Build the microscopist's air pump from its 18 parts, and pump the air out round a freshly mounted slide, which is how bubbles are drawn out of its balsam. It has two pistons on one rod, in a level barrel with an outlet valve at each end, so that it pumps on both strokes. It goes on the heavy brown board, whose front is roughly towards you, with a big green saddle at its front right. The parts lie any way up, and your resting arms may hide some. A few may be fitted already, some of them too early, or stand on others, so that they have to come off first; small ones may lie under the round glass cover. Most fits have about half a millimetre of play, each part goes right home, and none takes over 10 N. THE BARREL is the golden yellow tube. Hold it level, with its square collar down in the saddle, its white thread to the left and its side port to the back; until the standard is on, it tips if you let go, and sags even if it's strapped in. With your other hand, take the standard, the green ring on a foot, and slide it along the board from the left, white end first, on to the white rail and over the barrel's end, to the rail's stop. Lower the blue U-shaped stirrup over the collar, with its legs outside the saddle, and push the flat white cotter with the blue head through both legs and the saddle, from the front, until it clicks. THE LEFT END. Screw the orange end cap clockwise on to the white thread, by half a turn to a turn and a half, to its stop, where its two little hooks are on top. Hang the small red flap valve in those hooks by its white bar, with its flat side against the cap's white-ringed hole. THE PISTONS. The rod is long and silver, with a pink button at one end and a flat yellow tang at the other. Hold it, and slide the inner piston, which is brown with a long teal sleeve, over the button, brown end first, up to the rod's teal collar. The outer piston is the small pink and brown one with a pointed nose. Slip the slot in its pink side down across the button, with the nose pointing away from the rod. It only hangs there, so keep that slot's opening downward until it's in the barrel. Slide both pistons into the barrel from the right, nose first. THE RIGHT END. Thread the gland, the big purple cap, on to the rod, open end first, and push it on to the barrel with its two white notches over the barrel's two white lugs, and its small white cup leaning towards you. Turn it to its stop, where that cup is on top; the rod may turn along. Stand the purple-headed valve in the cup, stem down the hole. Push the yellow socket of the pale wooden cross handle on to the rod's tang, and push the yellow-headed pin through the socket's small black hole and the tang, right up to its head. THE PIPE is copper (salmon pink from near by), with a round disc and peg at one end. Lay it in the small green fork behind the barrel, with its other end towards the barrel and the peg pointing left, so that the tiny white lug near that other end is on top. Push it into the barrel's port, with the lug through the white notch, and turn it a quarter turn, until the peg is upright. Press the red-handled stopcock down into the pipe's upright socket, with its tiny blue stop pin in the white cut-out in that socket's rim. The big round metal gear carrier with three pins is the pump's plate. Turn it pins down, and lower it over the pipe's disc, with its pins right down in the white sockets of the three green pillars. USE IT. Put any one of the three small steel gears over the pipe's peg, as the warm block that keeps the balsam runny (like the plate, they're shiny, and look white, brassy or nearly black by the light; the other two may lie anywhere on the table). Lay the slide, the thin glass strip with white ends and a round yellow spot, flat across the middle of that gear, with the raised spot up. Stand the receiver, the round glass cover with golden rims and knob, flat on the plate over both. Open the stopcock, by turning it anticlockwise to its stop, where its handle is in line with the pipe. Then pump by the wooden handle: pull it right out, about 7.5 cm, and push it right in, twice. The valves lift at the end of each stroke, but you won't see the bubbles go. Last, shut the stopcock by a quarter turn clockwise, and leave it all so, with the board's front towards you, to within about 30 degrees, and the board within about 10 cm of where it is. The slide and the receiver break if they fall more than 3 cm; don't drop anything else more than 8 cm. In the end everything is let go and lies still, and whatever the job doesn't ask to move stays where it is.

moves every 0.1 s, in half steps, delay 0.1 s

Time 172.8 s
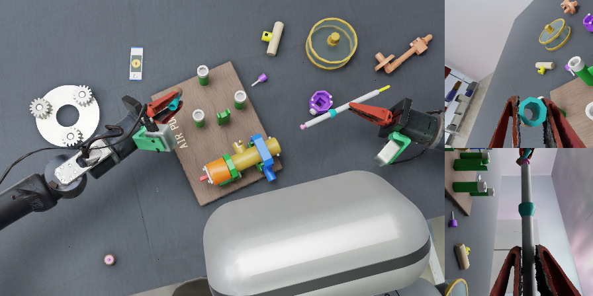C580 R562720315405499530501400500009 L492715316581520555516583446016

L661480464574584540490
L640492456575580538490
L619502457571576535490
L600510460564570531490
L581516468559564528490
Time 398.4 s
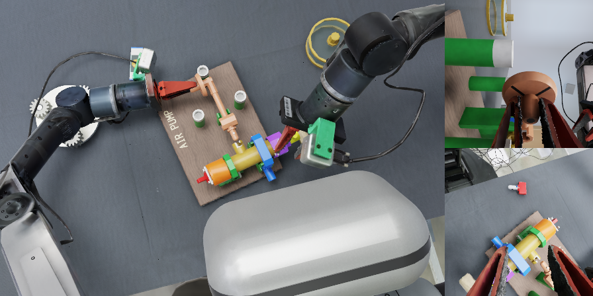C580 R529701289460577450408468523029 L490736328598500519500400501014

L502506499
L502506499
L501508498
L501510498
L502510499502498501490
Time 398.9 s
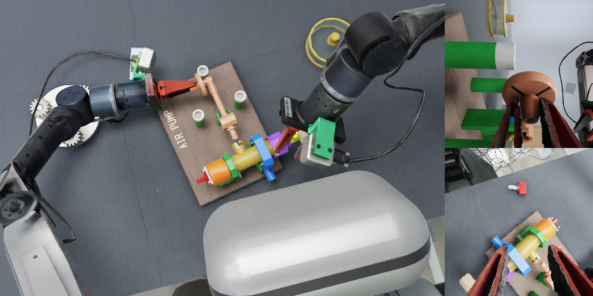C580 R529701289460577450408468523029 L490737328598500519500400500014

L504508499
L501510498
L502510499
L502510499
L503510497
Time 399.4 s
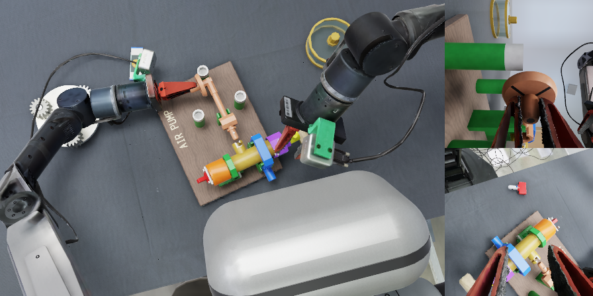C580 R529701289460577450408468523029 L490738328598500520500400499014

L503510497
L502508499
L502504499
hold
hold
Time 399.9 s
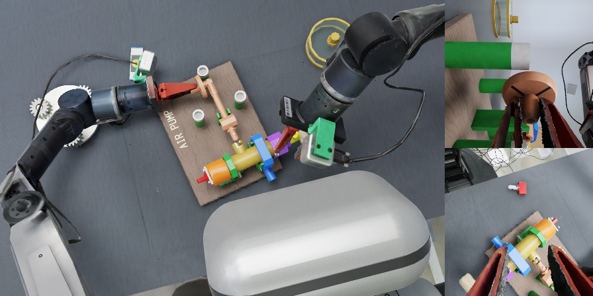C580 R529701289460577450408468523029 L490740328598500519500400499014

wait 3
L501504496
L502506494
L500506494498500501490
L499504496
L497502497
L497502497
L497502497
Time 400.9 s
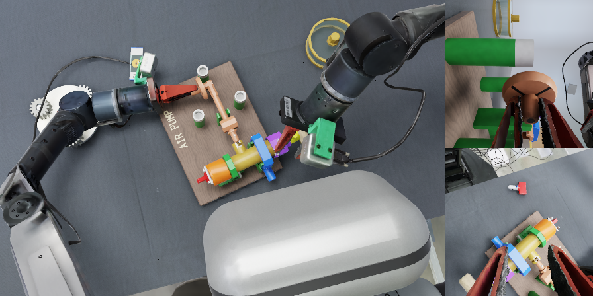C580 R529701289460577450408468523029 L491740327598500520500400500014

L499502498
L499502498
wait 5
L502502499
L503502495
L503500495
L502502492
L502502492
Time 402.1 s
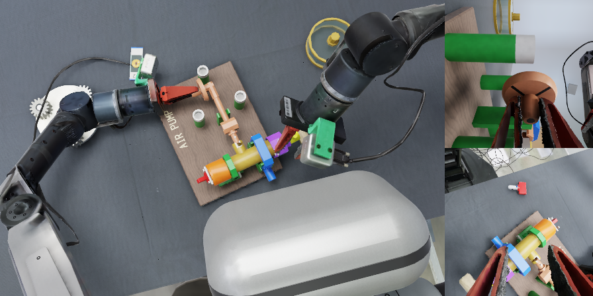C580 R529701289460577450408468523029 L491740326598501519501400500014

L502502492
L503502490
L503502490
L502500492
L502500492
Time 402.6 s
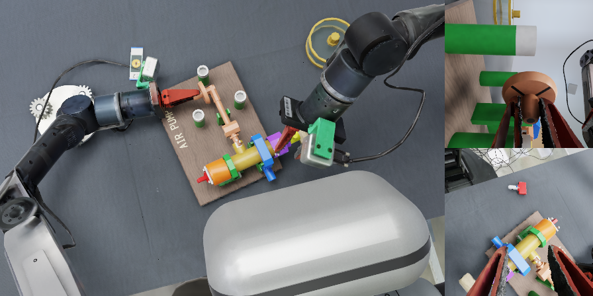C580 R529701289460577450408468523029 L492740324598501519501400500014

L502500492
L502500492
L502500494502502499490
L502500494
L503502495
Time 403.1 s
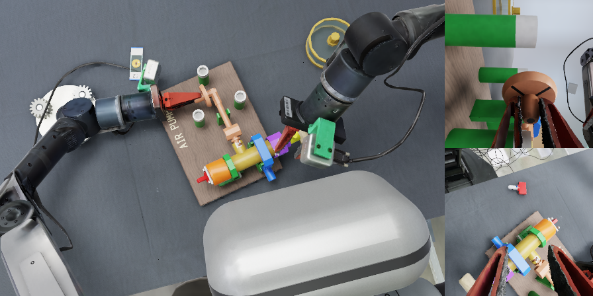C580 R529701289460577450408468523029 L492740323598500519500400500014

L504502493
L504502491
L505502489
L507502487502504499490
L508502486
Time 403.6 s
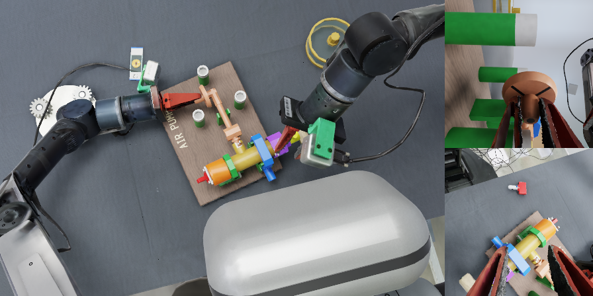C580 R529701289460577450408468523029 L492740323598501520501400500014

L510500484502506499490
L511500482502506499490
L511500480503508497490
L512502478503508497490
L514502477503508497490
L515502475501510496490
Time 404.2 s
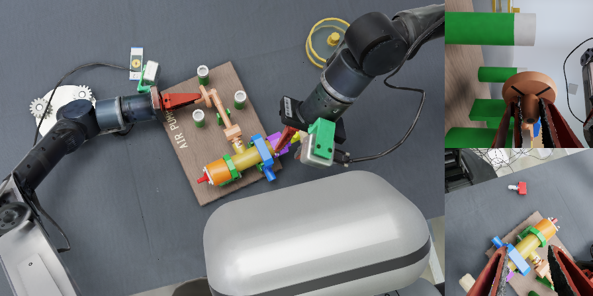C580 R529701289460577450408468523029 L492740323598501520501400500014

L517502474501510496490
L518502472501510496490
L518502470501512496490
L519502468501512496490
L518502470501510496490
L521502466501512496490
L521502468501512496490
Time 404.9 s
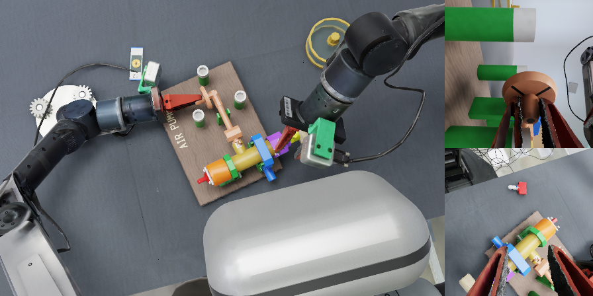C580 R529701289460577450408468523029 L493740322598501519501400499014

L521502468501512496490
L521502468501512496490
L521502468501512496490
L521502468501512496490
L521502468501512496490
L521502468501512496490
L521502468501512496490
L514498479499508504490
L509496488495506511490
L509494488498506508490
L503492497499504510490
L498492506496500515490
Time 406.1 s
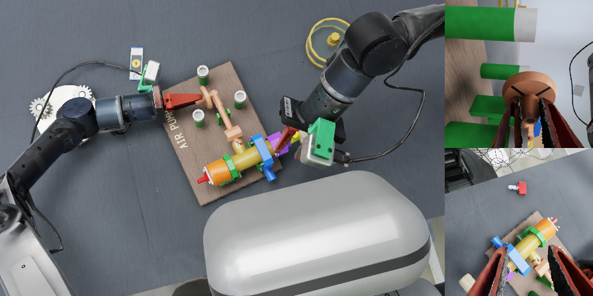C580 R529701289460577450408468523029 L493740322598508519508400504014

L498490506499500512490
L499488504495500517490
L498486506489500526490
L498482506489502532490
L498482506489500532490
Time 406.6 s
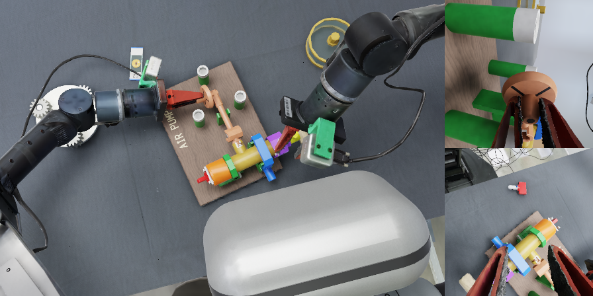C580 R529701289460577450408468523029 L493738322594530516527405514014

L500484506489500532490
L500484508489500532490
L502484507489502532490
L507484504489504532490
L509484506489504532490
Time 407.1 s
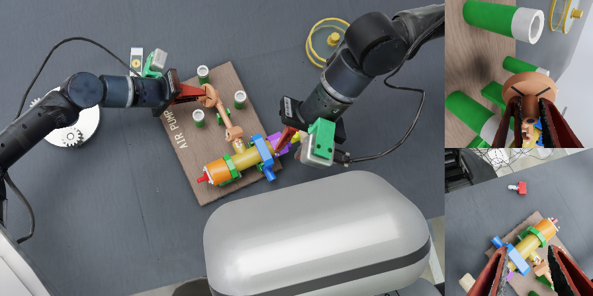C580 R529701289460577450408468523029 L494736323581557511553420526014

L508484508487504532490
L508486508487504532490
L509486506487502534490
L510486509487502534490
L510486511487504534490
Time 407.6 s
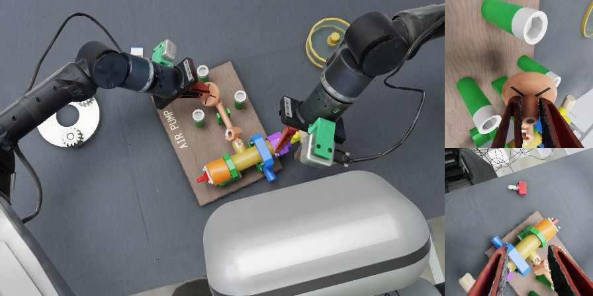C580 R529701289460577450408468523029 L495735324561579501573442536014

L508488508488504530490
L509490506488502528490
L509490506492502523490
L509492506492502521490
L509492506491502520490
